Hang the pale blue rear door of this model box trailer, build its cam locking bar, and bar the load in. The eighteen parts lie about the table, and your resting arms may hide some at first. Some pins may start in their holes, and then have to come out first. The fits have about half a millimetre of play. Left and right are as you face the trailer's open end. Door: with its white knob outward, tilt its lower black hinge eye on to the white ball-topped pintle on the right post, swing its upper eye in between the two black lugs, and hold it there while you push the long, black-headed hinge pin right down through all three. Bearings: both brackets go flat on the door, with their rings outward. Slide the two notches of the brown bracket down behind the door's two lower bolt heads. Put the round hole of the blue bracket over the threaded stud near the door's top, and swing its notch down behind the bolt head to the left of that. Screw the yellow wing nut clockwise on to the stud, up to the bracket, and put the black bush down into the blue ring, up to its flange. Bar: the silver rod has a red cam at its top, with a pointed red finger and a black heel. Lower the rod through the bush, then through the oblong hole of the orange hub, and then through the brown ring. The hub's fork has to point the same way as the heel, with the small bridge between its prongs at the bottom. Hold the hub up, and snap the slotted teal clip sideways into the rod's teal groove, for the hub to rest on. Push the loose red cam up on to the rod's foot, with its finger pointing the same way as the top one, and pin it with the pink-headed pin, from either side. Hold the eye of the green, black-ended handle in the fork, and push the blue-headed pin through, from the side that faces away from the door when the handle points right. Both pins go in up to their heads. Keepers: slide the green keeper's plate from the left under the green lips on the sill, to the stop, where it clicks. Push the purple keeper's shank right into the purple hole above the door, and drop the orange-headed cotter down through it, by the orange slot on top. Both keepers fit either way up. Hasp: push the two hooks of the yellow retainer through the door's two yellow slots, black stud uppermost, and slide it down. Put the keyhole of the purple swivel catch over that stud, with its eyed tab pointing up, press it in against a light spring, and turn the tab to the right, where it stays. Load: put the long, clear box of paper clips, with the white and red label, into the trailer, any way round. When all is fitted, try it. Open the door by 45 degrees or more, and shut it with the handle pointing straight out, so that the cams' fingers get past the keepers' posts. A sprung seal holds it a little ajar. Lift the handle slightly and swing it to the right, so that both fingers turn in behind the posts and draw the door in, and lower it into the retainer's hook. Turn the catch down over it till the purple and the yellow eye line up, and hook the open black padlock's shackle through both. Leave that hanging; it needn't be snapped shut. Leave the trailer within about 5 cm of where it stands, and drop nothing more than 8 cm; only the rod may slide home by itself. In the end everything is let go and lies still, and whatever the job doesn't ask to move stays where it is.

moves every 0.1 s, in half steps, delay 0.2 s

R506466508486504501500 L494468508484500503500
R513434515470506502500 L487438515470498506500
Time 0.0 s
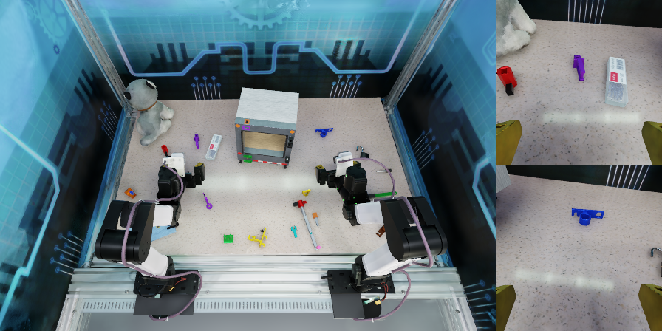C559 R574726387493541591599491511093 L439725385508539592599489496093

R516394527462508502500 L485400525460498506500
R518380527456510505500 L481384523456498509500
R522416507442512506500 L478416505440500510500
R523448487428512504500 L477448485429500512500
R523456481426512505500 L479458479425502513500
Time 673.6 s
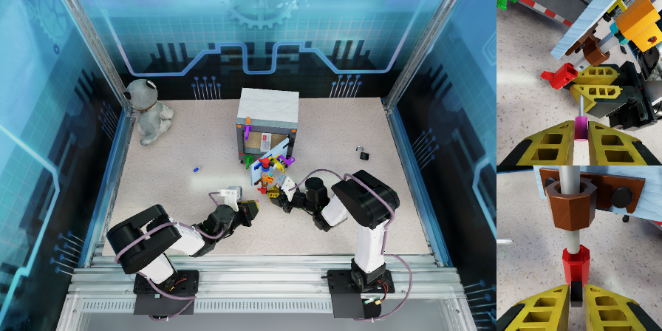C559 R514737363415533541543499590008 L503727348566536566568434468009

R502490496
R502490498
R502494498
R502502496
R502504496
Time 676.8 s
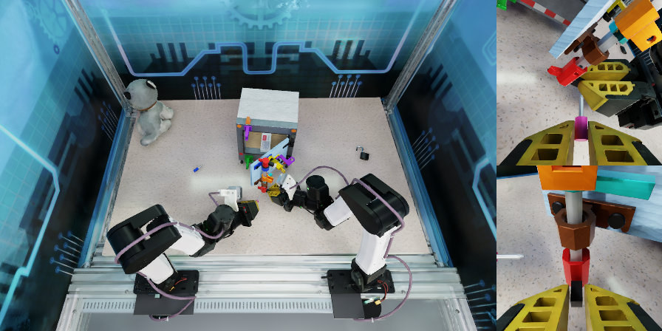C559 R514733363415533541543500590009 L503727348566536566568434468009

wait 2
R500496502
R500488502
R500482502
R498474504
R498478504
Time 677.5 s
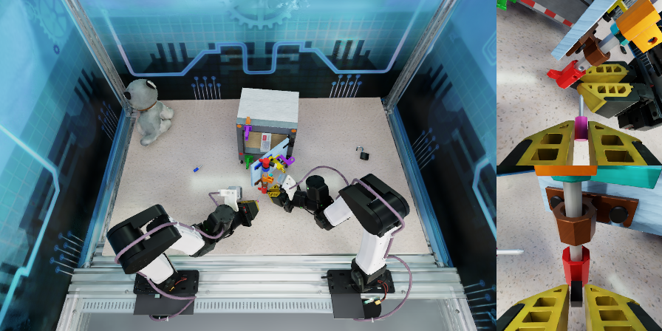C559 R514733362415535540543501590009 L503727348566536566568434468009

R498484506
R498488506
R498490506
R496490506
R496488506
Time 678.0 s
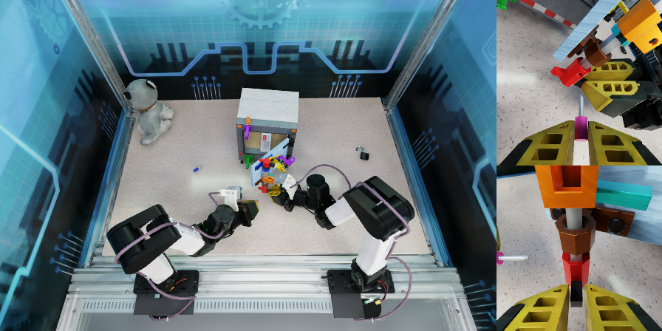C559 R514732362415535540543501590009 L503727348566536566568434468009

R496490506
R496490506
R496490506
R496490506
R498492504
R498494504
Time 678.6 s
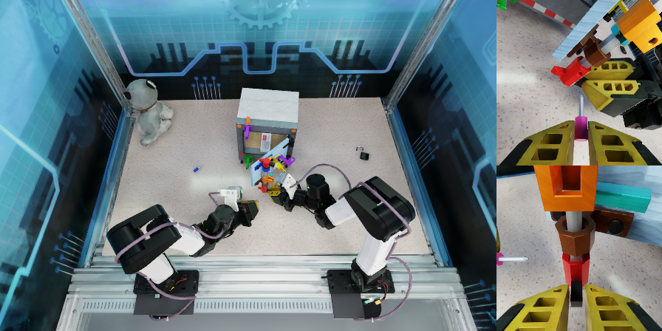C559 R514731362416535540543501590009 L503727348566536566568434468009

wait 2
L502498506
L505498512
L507498514
L509498515
L509506513
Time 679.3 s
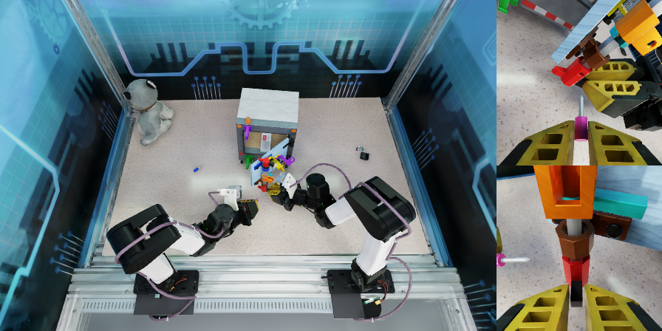C559 R514731363415535541543500590009 L503726350565534568568434468009

L509512513496502504492
L511518511494502506492
L508524506494504508492
L504530500493504508492
L502532496493504510492
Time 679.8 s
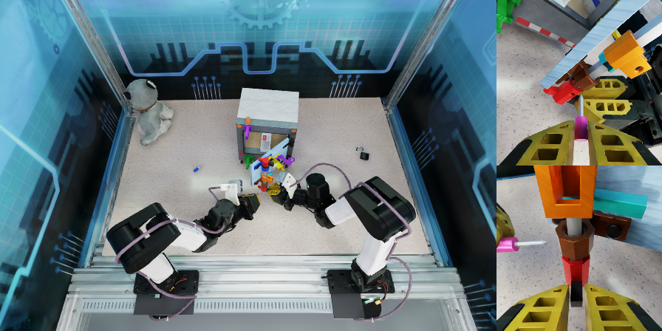C559 R514731363415534541543500590009 L504723353566531569566433467009

L502532496493502510492
L502530496494502508492
L502528496494502508492
L502522496496502506492
L502512496
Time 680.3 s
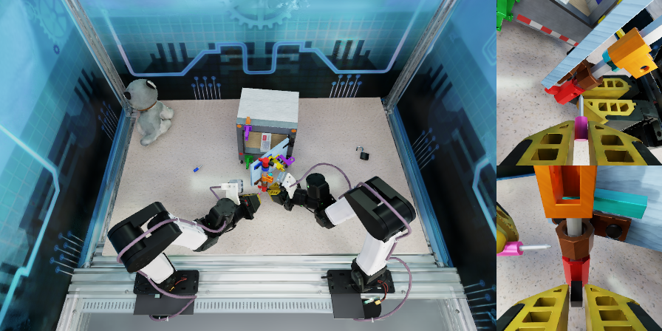C559 R514731363415534541543500590009 L504725353565534568567433468009

L504504498
L504502498
hold
hold
hold
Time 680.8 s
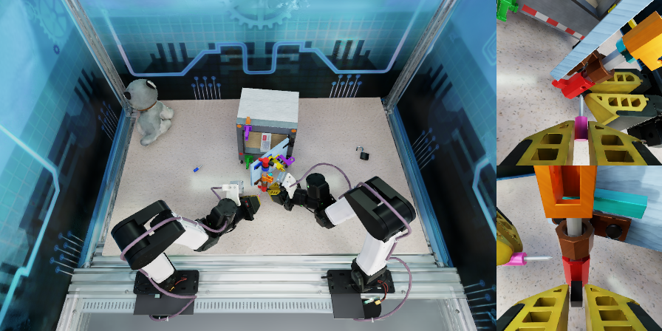C559 R514731363415534541543500590009 L504727353564536567569435469009

L502498502500502500492
L504498502
L506498504500504500492
L506500502
L504502504
L502502506
L498504506
L496506504
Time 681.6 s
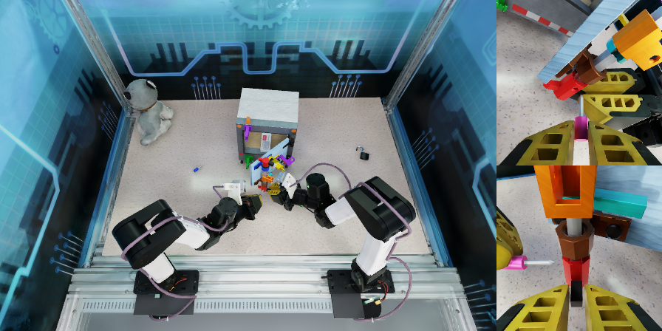C559 R514731363415534541543500590009 L506726353566535566568434467009

L494506502
L494506502
L494506504
L494504502
L496504502
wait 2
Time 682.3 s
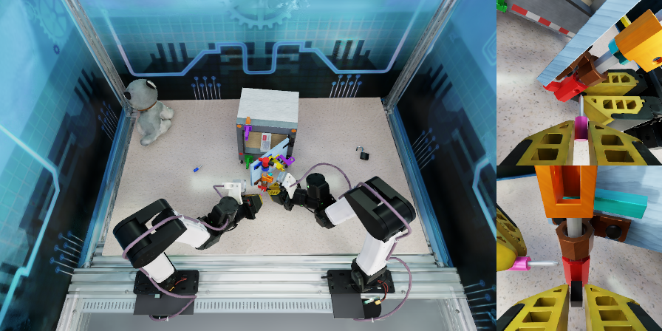C559 R514730363415534541543500590009 L506727353566536566568434467009

hold
hold
L498500502
L496500502
L496498502
L498498502
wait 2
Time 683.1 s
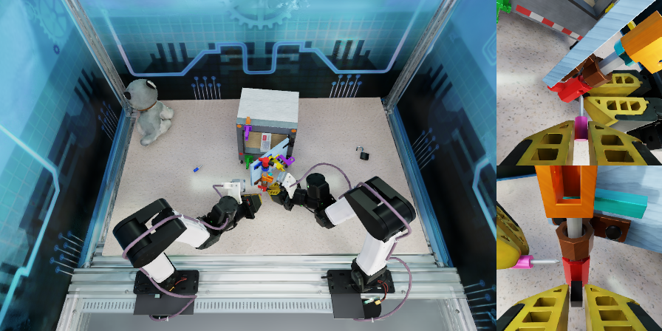C559 R514730363415534541543500590009 L505727354566536566569435468009

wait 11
L502496500
L504494500
L504494504
L502494508
L503496510
L503500512
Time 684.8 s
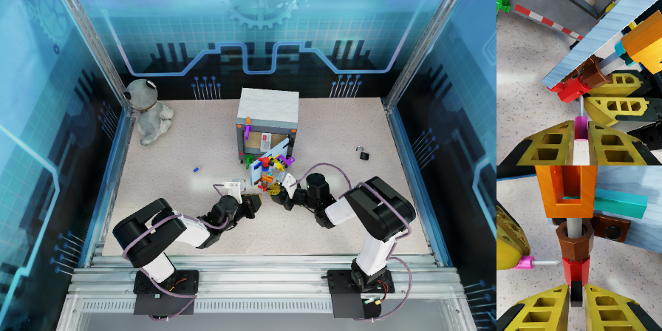C559 R514730363415534541543500590009 L505727354566537566568435468009

L502502506
L504502504
R502504498 L504502502
R502504498 L502502502
R502504498 L502502502
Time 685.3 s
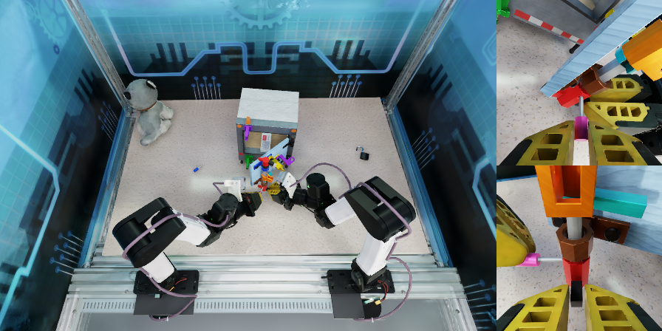C559 R514730363415534541544500590009 L506726356566536566568434468009

R500504498 L502502502
R500504498 L502502502
R500504498 L502502502
R502504498
R502504498
R500504498
R500504498
hold
R502504498 L502498504
L504498508
L507498510
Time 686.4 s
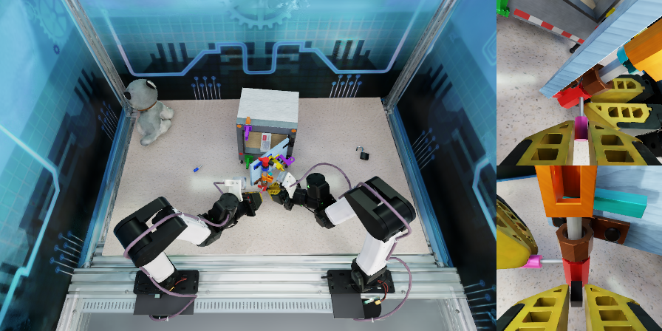C559 R514730363415534541544500590009 L506726356566537566569435468009

R500504498 L507498512
R500504498 L504498508
L502500504
hold
hold
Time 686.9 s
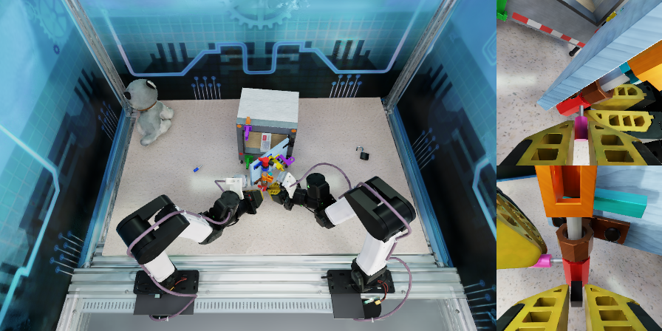C559 R514730363415534541544500590009 L507726358566536566568434468009

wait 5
L502500504
L504498506
L504500508500500502492
L504500508
L505500510
L505500510
L504498508
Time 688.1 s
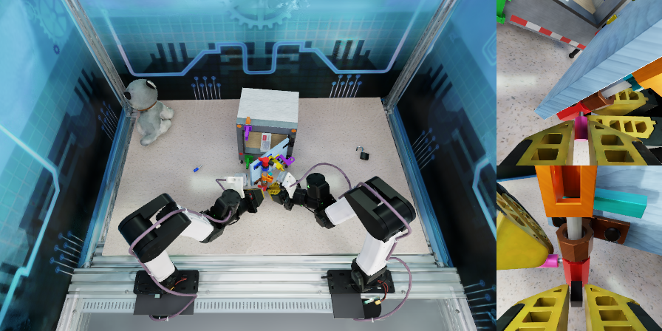C559 R514730363415534541544500590009 L507726359566536566569435468009

L502500504
hold
hold
hold
hold
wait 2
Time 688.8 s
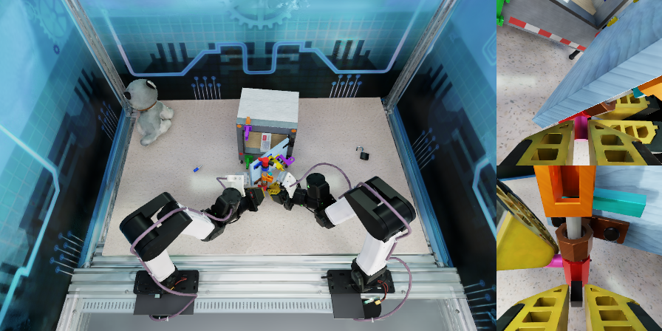C559 R514730363415534541544500590009 L508726360566536566569435468009

hold
hold
L500498500500500500524
L500498500500500500524
L500500500500500500518
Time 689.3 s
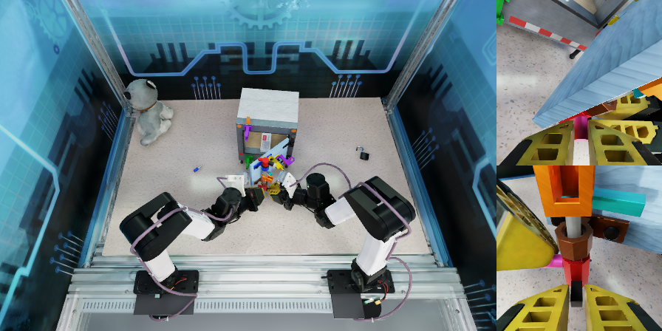C559 R514730363416534541544500590009 L508726360566537566569435468011

L496508494
L494510494
L494510494
L494510494
L494510494
L494510494
L494510494
L496508494
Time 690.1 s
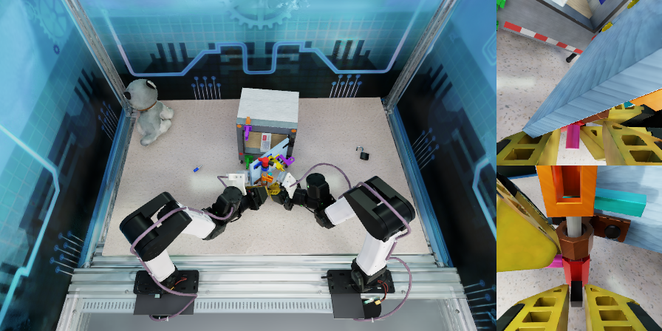C559 R514730363415534541544500590009 L509725361566536566568435467032

L498504498
hold
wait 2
L495496490
L491492483
L485488477
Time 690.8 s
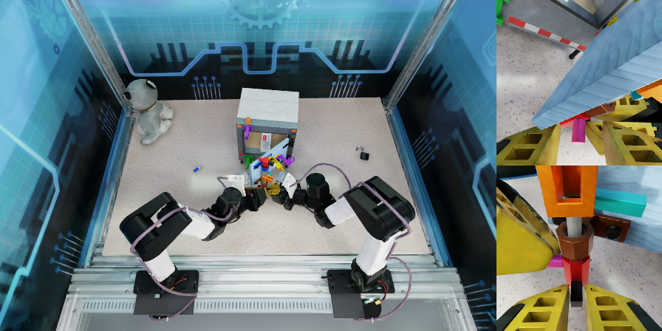C559 R514730363415534541544500590009 L508726360566537566569435468032

L484474475
L485466477504502496500
L485468477
L485476479
L489482479
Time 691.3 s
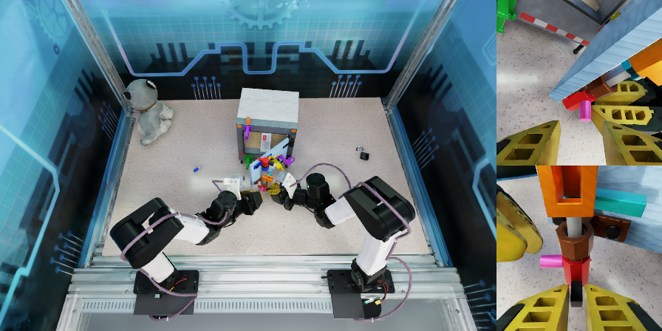C559 R514730363415534541544500590009 L503725356565538566569435468032

L491486483
L491486483
L491484485
L491482483
L495484486
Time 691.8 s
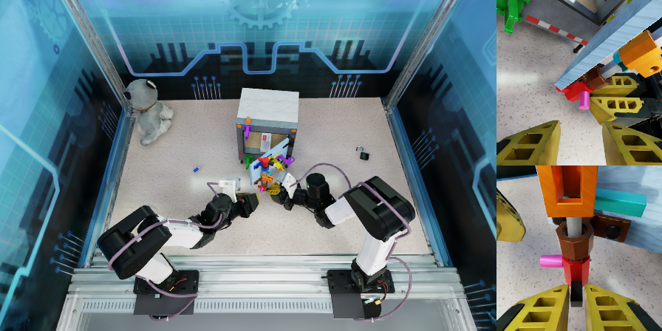C559 R514730363415534541544500590009 L501724353565538566569435468032

L499486490
L502490494
L502492496
L504488496
L504488496
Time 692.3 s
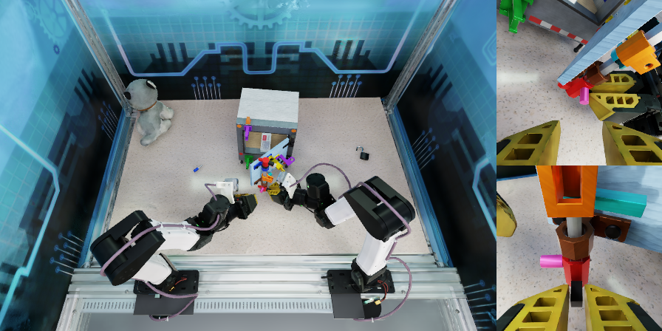C559 R514731363415534541544500590009 L499723352565538566570435468032

L504488496
L504492496
L504498498
hold
hold
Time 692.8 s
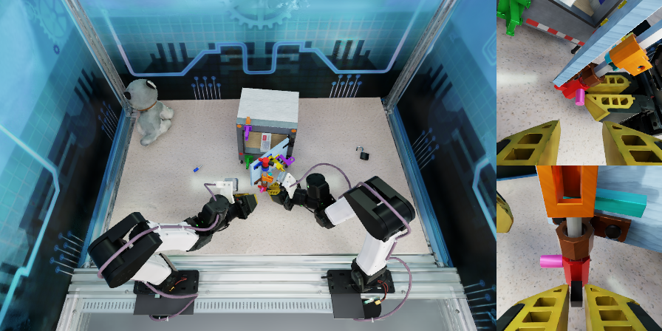C559 R514731363415534541544500590009 L500722352566537566569435468032

hold
R500500500500500500532
R500502500500500500532
R500502500500500500523
hold
hold
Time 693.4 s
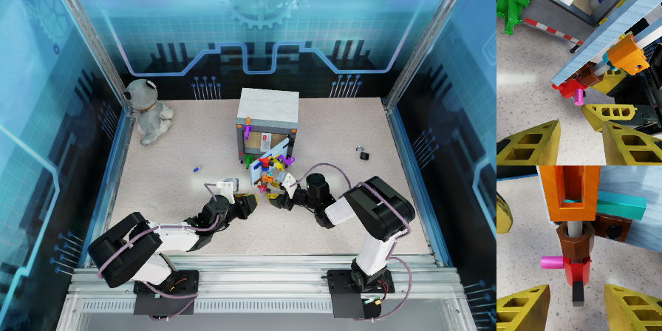C559 R514731363415534541543500590039 L500722352566537565569435467032

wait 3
R506500500 L473504514504502506500
R512498499 L445508525511506513500
R518496497 L424512533515510519500
R516492497 L435504526515512517500
R520486499 L445498517517520517500
R522480499 L443500516517524519500
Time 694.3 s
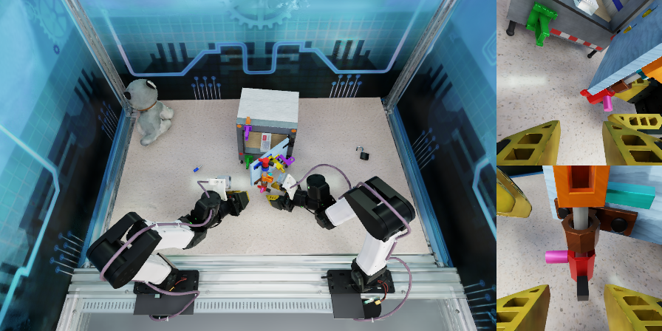C559 R515732362415535540543501590039 L491724357562539568573440467032

R524480495 L427508520517522523500
R520486495 L446508509515522519500
R529486490502502498500 L452508505515526521500
R541486483 L448510507515526521500
R553482479 L431514518516524525500
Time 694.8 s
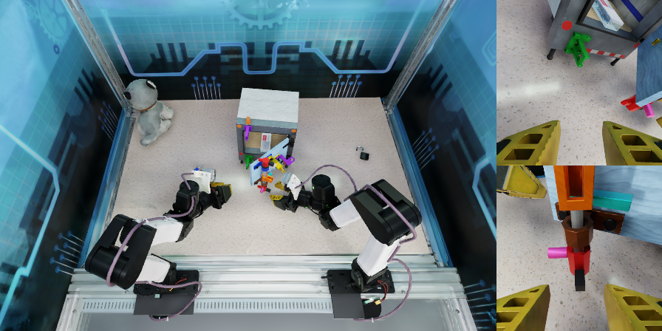C559 R518729361415533540543501590039 L477725363563540567577453456032

R543484483 L449510513513522519500
R537494490498508496500 L455510517511526519500
R536506492496516496500 L451506521513528519500
R542510493494526496500 L434506530515526523500
R536506504496526496500 L451506519513524517500
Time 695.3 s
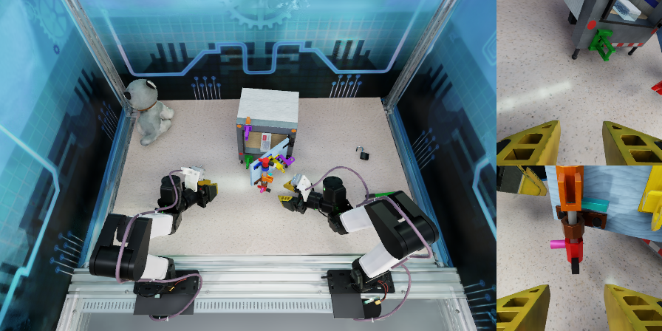C559 R525726358416532543545500589039 L464728367562543566579466449032

R537496516500532498500 L453510515511524517500
R535492522502536500500 L449512515511526517500
R539494520502540500500 L431512524513524519500
R533490520502534500500 L449508517511522515500
R533486522504536500500 L453512513511524515500
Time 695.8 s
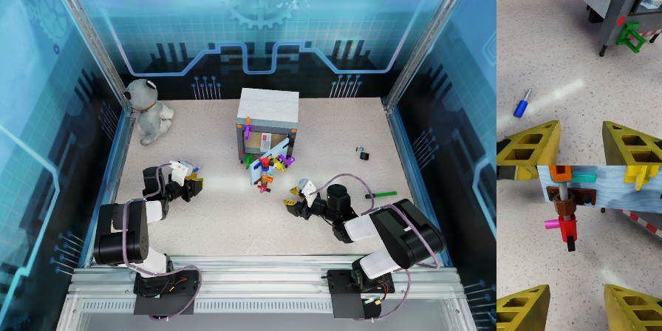C559 R530729356422536552556503583039 L450729374561545565578481441032

R536486524504538502500 L449516513509524515500
R541492522504542500500 L431518524511524517500
R535492520504536502500 L449512515509520511500
R542486524506544502500 L493522512504518506500
R552484525506552502500 L529536512500516498500
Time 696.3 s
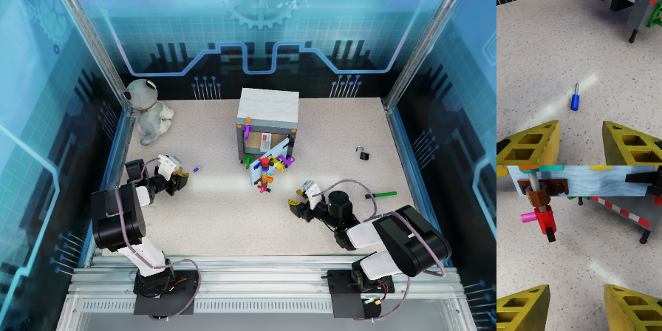C559 R536730356434538564571504571039 L434731382559548565574500433032

R560484524506560502500 L529532510498512496500
R570486528504566502500 L519512513502510496500
R574490528502570502500 L505492514506504498500
R578494525502572502500 L499488512506504498500
R581502521500574500500 L501490510504504498500
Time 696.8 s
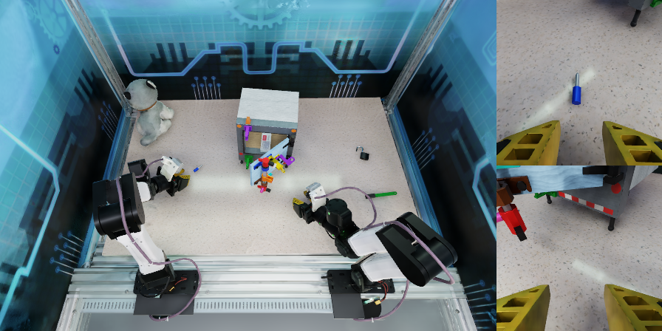C559 R542730358453538580587504550039 L437737383562550561571499429032

R587510517496574498500 L500492508
R591510514496574498500 L502494506
R591510512496574498500
R587504513498574498500 L504502494
R583500513500574498500 L502502496
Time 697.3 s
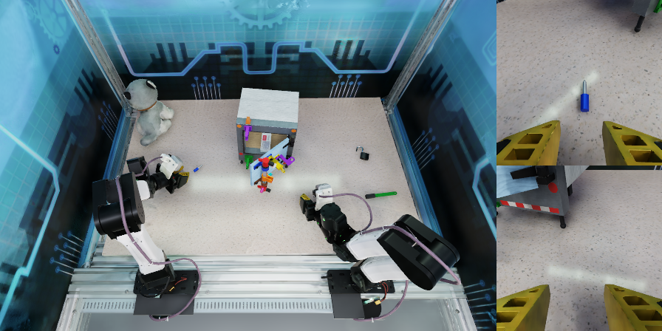C559 R552731359480539590598505520039 L437735385562549562570501429032

R579496515500574498500 L502502496
R581498511500572496500 L502502496
R585504507498572494500 L502502496
R586506503496572492500 L500502498
R586506499495572490500
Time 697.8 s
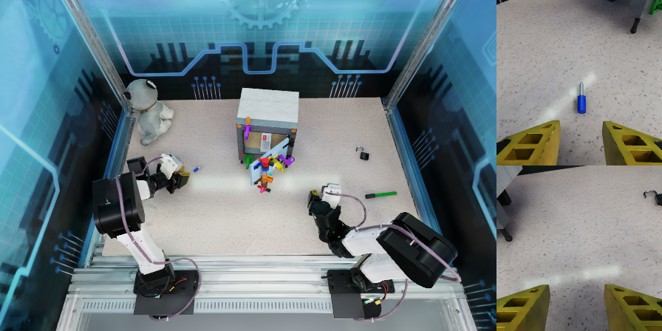C559 R562732361512541591598508483039 L437735384564548561569500428032

R586504497495572488500
R590504493495572486500
R593504488493572486500
R591502484493570484500
R591498480493568482500
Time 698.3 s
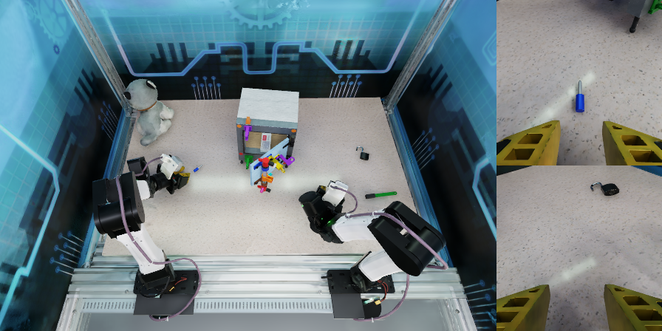C559 R572734363542545579586509449039 L437736384564548560569499428032

R589496479493566480500
R591492474493564480500
R589490475491564479500
R588486473491562477500
R568480472491544477500
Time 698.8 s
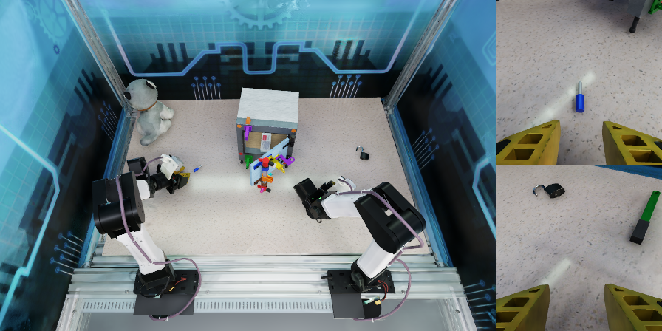C559 R582737365567549556560509420039 L437736384564548560569499428032

R564476470488538475500
R560474470489534477500
R559476478487534477500
R549474479487524477500
R543474477485520477500
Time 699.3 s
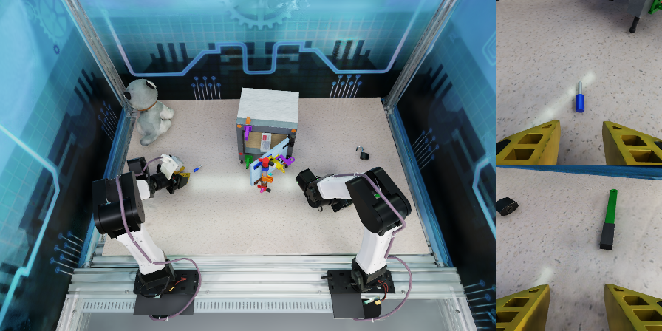C559 R591739364580550532532509406039 L437736384564548560569499428032

R541474477483518479500
R543476479483520479500
R543476479481520481500
R541478477481520481500
R535478478479516483500
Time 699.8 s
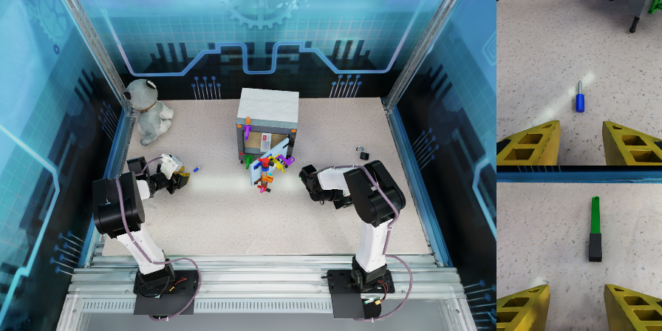C559 R595739364584549522521509403039 L437736384564548560569499428032

R529478476479510483500
R525476476479504483500
R521476479479502483500
R521478481479500483500
R521478481479500483500
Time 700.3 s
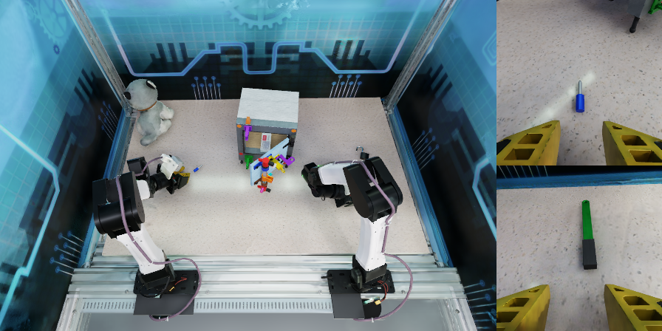C559 R597739363586549516513509401039 L437736384564548560569499428032

R519478481481498485500
R517478483483498485500
R513480487485498487500
R509484489487498489500
R507490492492498493500
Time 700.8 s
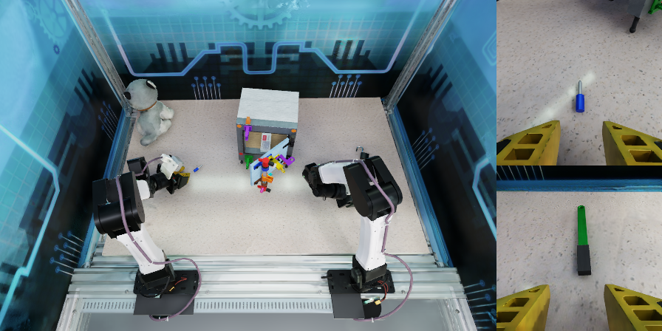C559 R599738362588547513512504401039 L437736384564548560569499428032

R504494492494498496500
R502498494
R502500496
hold
hold
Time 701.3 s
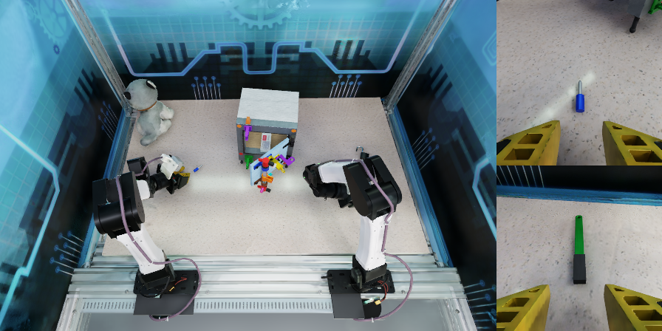C559 R600736361589544512513500401039 L437736384564548560569499428032

hold
hold
hold
hold
hold
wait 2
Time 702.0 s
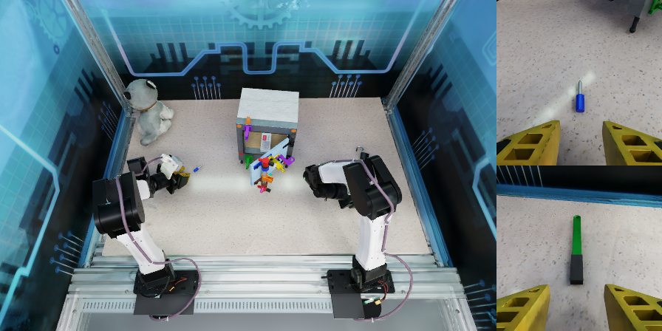C559 R600736361589543511513498401039 L437736384564548560569499428032

hold
R510512503 L511514509
R522524503 L517526517500498500500
R528528504 L519532523
R525524511 L522528525
R517518517508496500500 L516518525
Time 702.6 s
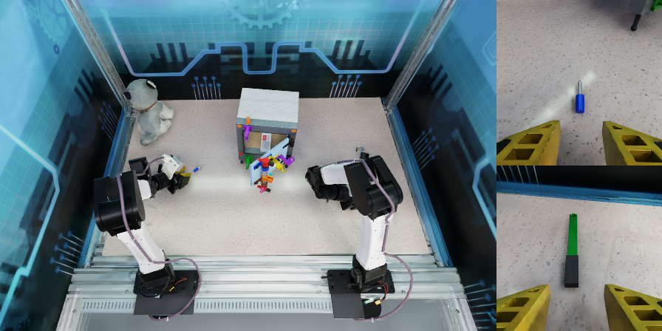C559 R603739359589544509512496401039 L439739385564549559569498427032

R513514517508496500500 L512512525506496500500
R511510515506496498500 L510510525506496500500
R507504516506496498500 L507506520504496500500
R509504515506498498500 L509504517
R511504513 L509502517
